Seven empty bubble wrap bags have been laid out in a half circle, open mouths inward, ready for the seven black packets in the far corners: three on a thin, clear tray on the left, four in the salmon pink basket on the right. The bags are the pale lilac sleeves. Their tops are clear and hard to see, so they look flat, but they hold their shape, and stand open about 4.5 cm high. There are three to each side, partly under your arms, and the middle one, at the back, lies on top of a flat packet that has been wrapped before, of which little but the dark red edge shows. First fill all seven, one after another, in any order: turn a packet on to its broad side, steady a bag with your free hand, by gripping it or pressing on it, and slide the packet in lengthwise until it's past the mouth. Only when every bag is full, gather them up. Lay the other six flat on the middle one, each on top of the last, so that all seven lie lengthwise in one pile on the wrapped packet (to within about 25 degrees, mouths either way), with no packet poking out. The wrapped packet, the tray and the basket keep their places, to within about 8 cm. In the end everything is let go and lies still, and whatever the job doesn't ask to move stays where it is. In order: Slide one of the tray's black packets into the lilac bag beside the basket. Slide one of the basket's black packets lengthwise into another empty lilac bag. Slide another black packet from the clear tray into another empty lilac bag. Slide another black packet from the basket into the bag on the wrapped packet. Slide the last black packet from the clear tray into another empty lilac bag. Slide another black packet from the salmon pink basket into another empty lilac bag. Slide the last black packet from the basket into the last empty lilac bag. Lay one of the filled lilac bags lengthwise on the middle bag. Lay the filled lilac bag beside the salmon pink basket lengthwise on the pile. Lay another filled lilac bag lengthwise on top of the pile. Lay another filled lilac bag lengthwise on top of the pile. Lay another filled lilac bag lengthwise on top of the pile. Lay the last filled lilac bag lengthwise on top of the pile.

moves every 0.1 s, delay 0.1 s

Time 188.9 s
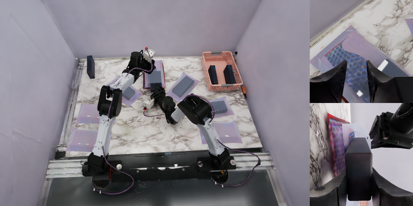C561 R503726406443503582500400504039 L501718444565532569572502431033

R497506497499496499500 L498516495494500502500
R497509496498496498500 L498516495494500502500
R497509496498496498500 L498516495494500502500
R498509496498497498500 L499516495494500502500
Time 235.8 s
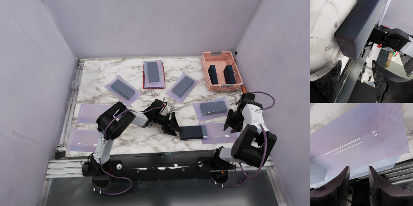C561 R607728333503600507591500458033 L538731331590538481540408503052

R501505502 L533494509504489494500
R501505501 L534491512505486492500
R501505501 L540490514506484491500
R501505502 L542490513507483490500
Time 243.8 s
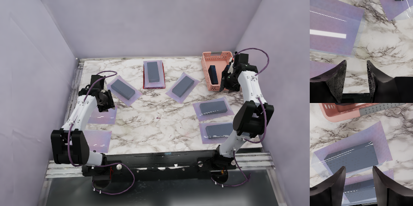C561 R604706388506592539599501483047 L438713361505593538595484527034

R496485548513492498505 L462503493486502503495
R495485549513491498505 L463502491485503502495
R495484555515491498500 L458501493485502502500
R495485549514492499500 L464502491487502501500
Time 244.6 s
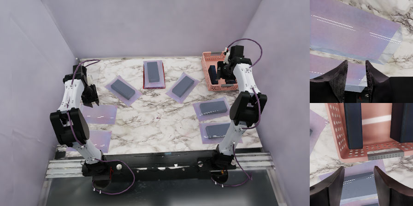C561 R603707408504586550600500493051 L417713367500598521595494530030

R496501522508496500500 L481502486490501500500
R496501519507496500500 L485501486491501500500
R496502517506497500500 L486501486492501500500
R496503515505497500500 L488501486492500500500
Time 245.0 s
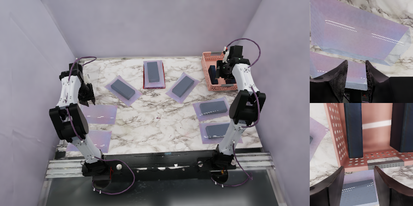C561 R604709412503585553600499494051 L412713367499599517595496530030

R495505513504497500500 L488500487492500500500
R495506513504497500500 L487500488492500500500
R496504511504497500500 L489501487493500499500
R496501510504497500500 L492501485494500499500
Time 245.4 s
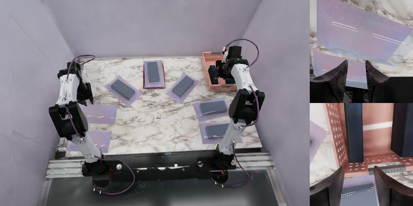C561 R603711414503584554600499495051 L409713368498599514595498530030

R497498509503497500500 L496501484494500499500
R497497508503497500500 L497501485495500499500
R496497508503497500500 L498501486495500499500
R496495508504497501500 L498501487495500499500
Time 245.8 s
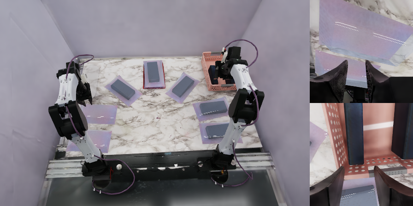C561 R603712415503584554600499495051 L408713368498599512595499530030

R497494507504498501500 L498501488496500499500
R497495506503498500500 L498501490497500499500
R499496504 L499501493
R499496503 L501501496
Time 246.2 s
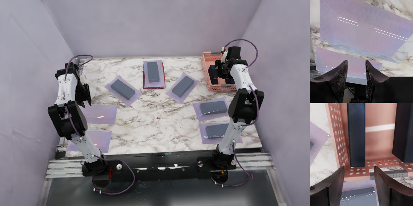C561 R603712416502583556600500497051 L407713365498600509595499530030

R500497502 L502501497
R501497501 L502501498
R501497501 L502501499
R501497501
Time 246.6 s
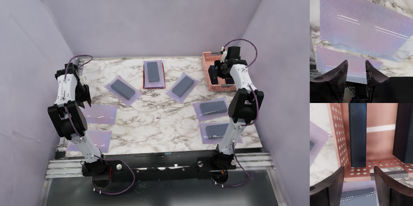C561 R602712416501583556600500498051 L407713364499600508595499530030

R501497501
R501498501 L501498501
L501498501
L501498501
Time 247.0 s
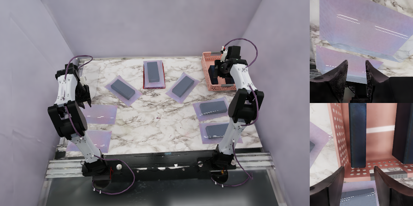C561 R602711417502582557600499498051 L407714364499600508595499530030

L501498501
hold
hold
hold
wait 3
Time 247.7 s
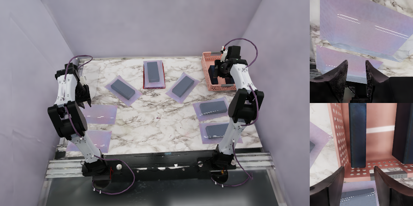C561 R602711417502582557600499498051 L407713364499600508595499530030

hold
R500510500499501501500
R500520500499502502500
R500524501
R500527500
R498530502
R497530505
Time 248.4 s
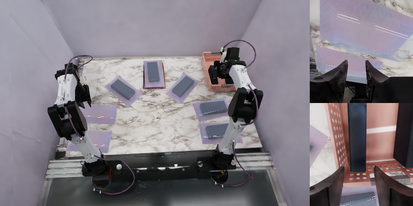C561 R602715418502582557600499498051 L407713364499600508595499530030

R497524505
R498524504
R499522502499501502500
R499521502
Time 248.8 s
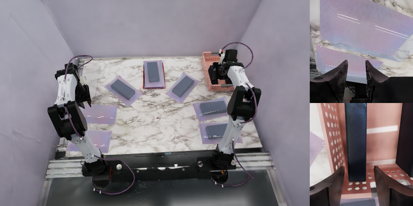C561 R603720420502582557600499498051 L407713364499600508595499530030

R498520500
R497520500499500501492
R497519499499500501492
R497519499499500501494
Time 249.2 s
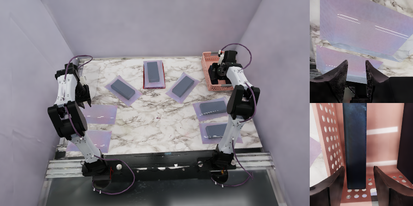C561 R603723422502582558600499498047 L407713364499600508595499530030

R497519499
R497518499
R497516497
R497513496
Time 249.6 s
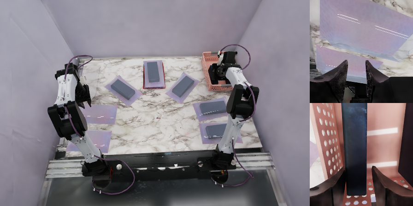C561 R603725423502581558600499498044 L407713364499600508595499530030

R497510496
R497510495
R497510495
R497509495
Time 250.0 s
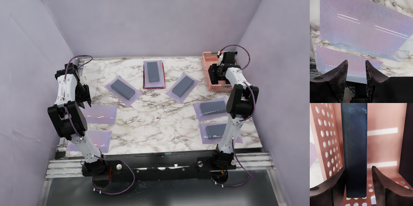C561 R603726423502581558600499498044 L407713364499600508595499530030

R497506496
R498502499
R498502499
R498502498
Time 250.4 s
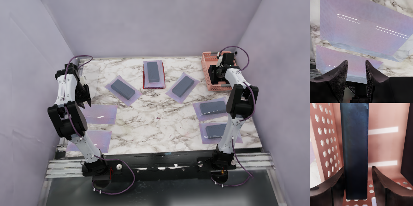C561 R603728422502582558600499498044 L407713364499600508595499530030

R499501498
R498501498
R499501498
R499501498
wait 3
R499500499499499500460
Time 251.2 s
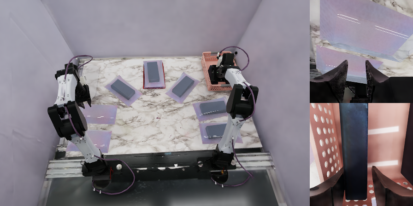C561 R603728422501582558600500498044 L407713364499600508595499530030

R499500499499499500460
R501500499499500500468
R501500499499500500468
R501500499499500500468
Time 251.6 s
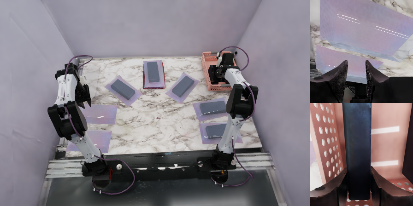C561 R602728422501582557600500498034 L407713364499600508595499530030

R501481499
R501462499
R501444500
R502429504504500499490
R503422507507500499490
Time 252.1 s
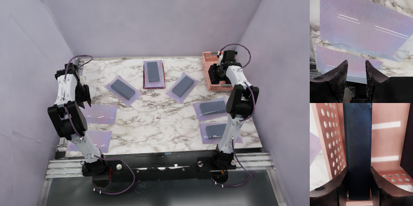C561 R602722421500585553600501498034 L407713364499600508595499530030

R502423504508500499490
R502421502509500499490
R502420501511500499490
R502438500509500499490
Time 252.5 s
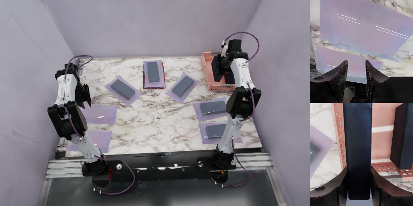C561 R602704422500583556600501498034 L407713364499600508595499530030

R502457500507500499490
R501474500505500499490
R502480502505500499490
R503479505507500499490
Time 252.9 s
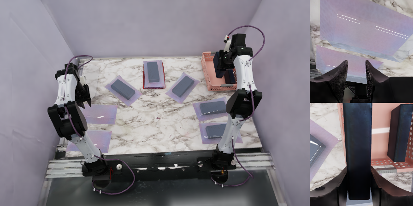C561 R601696421500582557600501499034 L407713364499600508595499530030

R503477508508501499490
R503478509508500499490
R502479508508500499490
R502486505506500499490
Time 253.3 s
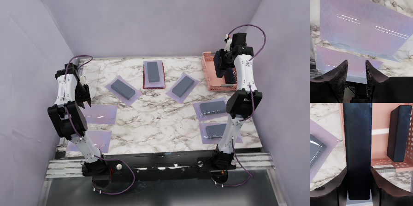C561 R601694421500581559600501499034 L407713364499600508595499530030

R500492503504500499490
R500493502503500499490
R500494500
R501495498
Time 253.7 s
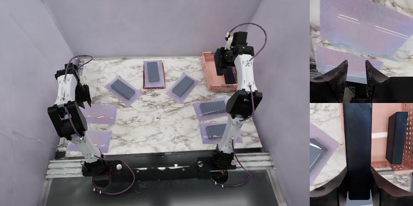C561 R602692423500579561600501499034 L407713364499600508595499530030

R501496498
R500499498
R500502499
R501506499
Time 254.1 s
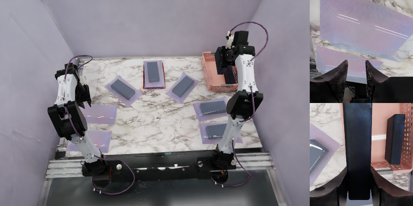C561 R602689423500577563600500499034 L407713364499600508595499530030

R501506499
R501505499
R500503500
R501502500
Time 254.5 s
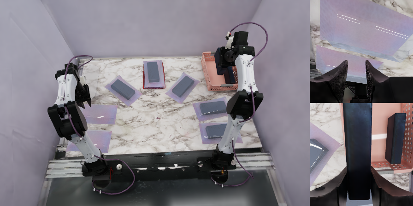C561 R602690422500578563600501499034 L407713364499600508595499530030

R501502500
R501502500
R500502500
R500502500
R488504492499497500490
R476507483499494500490
R465508475499491500490
R470496482502492500490
R470487487506491499490
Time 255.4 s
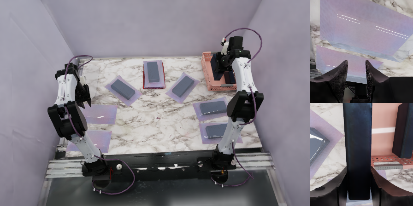C561 R596697416497582557600501503034 L407713364499600508595499530030

R471487488507490499490
R467497480504489499490
R474498485502491500490
R469498486503490500490
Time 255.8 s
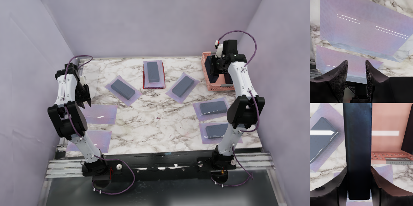C561 R587695410493581559599500511034 L407713364499600508595499530030

R468499485503490500490
R464503478502489500490
R472499483502491500490
R470497485503490501490
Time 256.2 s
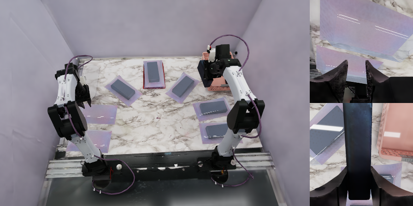C561 R577697404488581557598500520034 L407713364499600508595499530030

R470498484503490501490
R466503478501489500490
R472502483501491500490
R469501483501490500490
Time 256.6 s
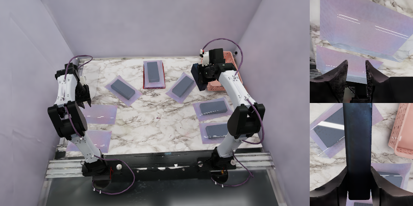C561 R568698398483581556596500528034 L407713364499600508595499530030

R470502483502490501490
R466505477501490500490
R474503482501492500490
R470501483501491500490
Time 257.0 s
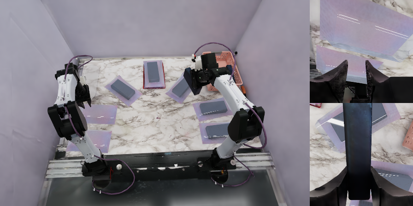C561 R558700391478581554593500538034 L407713364499600508595499530030

R471502483501492501490
R467506478500491500490
R474505482500493500490
R472504481500493500490
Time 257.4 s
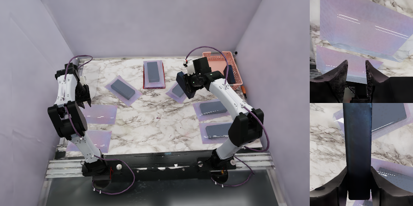C561 R549701385473581551588499547034 L407713364499600508595499530030

R472503482501494501490
R467506478500493501490
R473504482500494501490
R472504482500494501490
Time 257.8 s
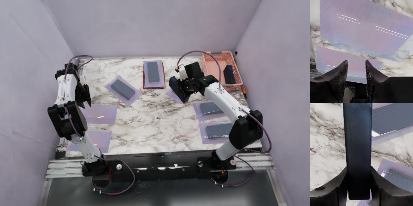C561 R539702379469582549583499556034 L407713364499600508595499530030

R472505482500495501490
R467506477499494501490
R473504481499495501490
R472504481499494501490
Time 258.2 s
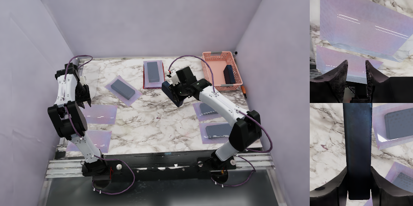C561 R530704372465582545578499563034 L407713364499600508595499530030

R472506481499495501490
R467508477499493501490
R473508481499495501490
R472511481498494500490
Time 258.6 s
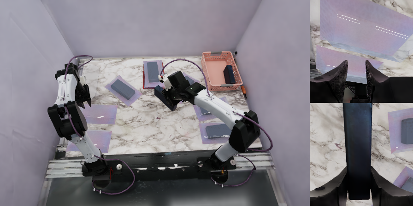C561 R521704366460581542572499569034 L407713364499600508595499530030

R472513482498495500490
R467517479498494500490
R473517483497495499490
R476530486496496498490
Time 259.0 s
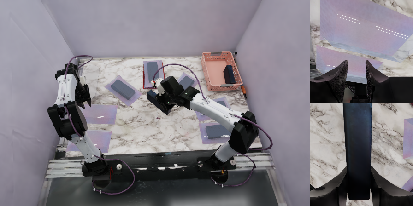C561 R512704359456580540566499575034 L407713364499600508595499530030

R481540490496497498490
R481546490497498498490
R484539491497498498490
R487534495
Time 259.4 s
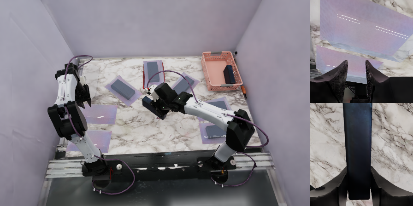C561 R507712355455582536562500579034 L407713364499600508595499530030

R492529502
R496530504
R498531503
R498529503
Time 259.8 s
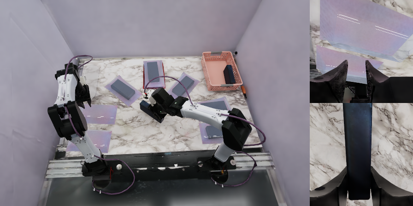C561 R504718353454582535560500580034 L407713364499600508595499530030

R498525503
R498522503
R499522502
R500523501498502499490
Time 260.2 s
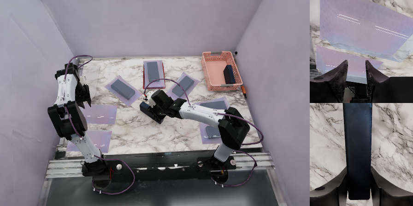C561 R504722354453581535560500580034 L407713364499600508595499530030

R501524501498502499490
R501521501498502498490
R501517501497502498490
R500514501498502498490
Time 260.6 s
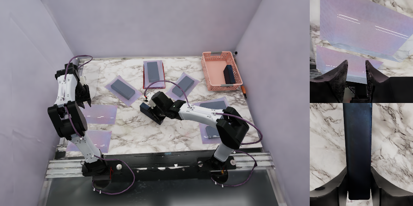C561 R504725354453581535560500580034 L407713364499600508595499530030

R501513501498502498490
R501513501498502498490
R501513500497502498490
R501512500497501498490
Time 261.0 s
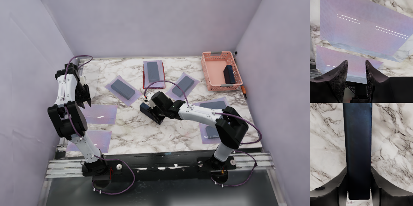C561 R504726354454581535560500580034 L407713364499600508595499530030

R502508500
R501502500
hold
hold
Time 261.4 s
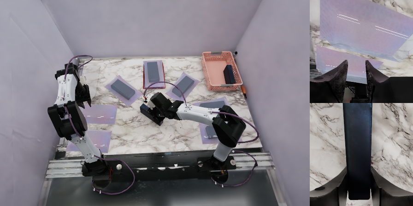C561 R504729354455583534561500579034 L407713364499600508595499530030

R501499501500500500519
R501499501500500500519
R501499501500500500518
hold
hold
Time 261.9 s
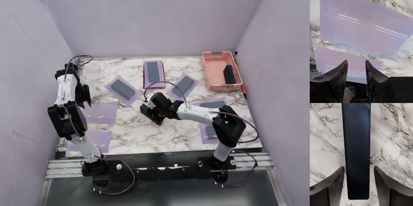C561 R504728354455582535561500579051 L407713364499600508595499530030

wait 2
R497496502505500507500
R493492505511500513500
R492491505515500519500
R490485506519500523500
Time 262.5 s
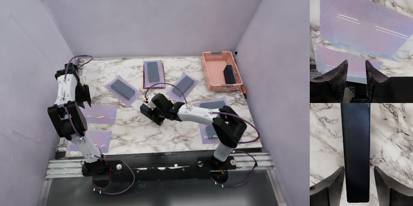C561 R504730354452580537562500579051 L407713364499600508595499530030

R487480508522500527500
R486478509523499529500
R487481508524499529500
R487483508524499529500
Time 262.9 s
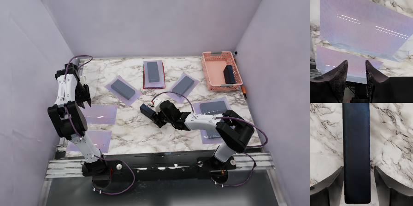C561 R505732353439563548562500579051 L407713364499600508595499530030

R487478507525499529500
R487474507525499529500
R490480505520499523500
R492483503515499517500
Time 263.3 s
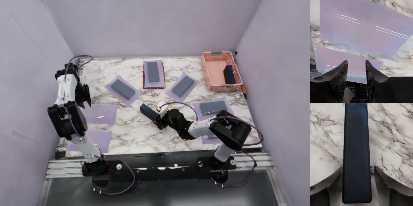C561 R504732354428540557562500578051 L407713364499600508595499530030

R494485502511499512500
R496489500509499509500
R499497497506499506500
R502504495504499504500
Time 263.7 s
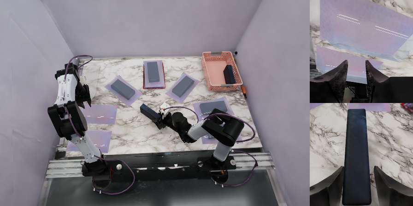C561 R503729355425527560562500578051 L407713364499600508595499530030

R502505495503499503500
R501502496503499503500
R500500497503498502500
R500499497502498501500
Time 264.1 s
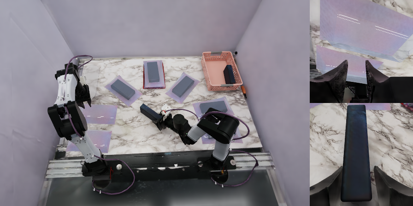C561 R504731355424523561562500578051 L407713364499600508595499530030

R500500497
R500501496
R500501496
R501502497
